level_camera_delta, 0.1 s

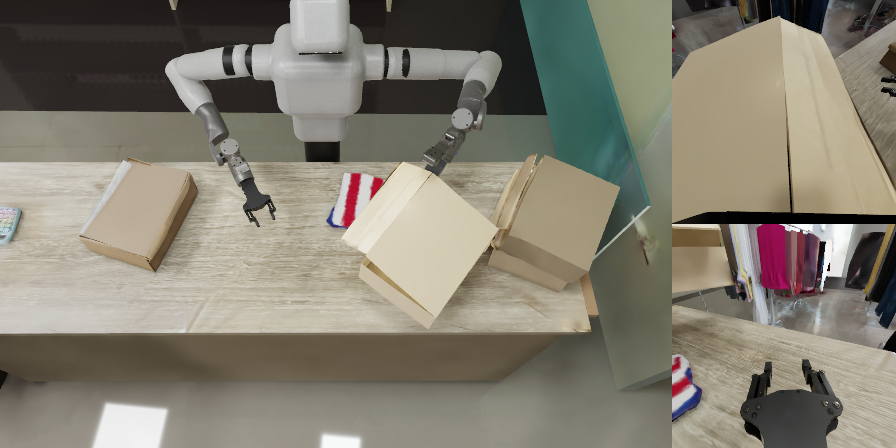R -216 1432 757, 46 13 -88, -89 0 -46, 45. L 215 1293 740, -51 55 -66, -80 -2 60, 3. Camera 1573, 0 89 46, 100 0 0

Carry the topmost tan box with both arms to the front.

R500500500500500500501 L484529498501504502497
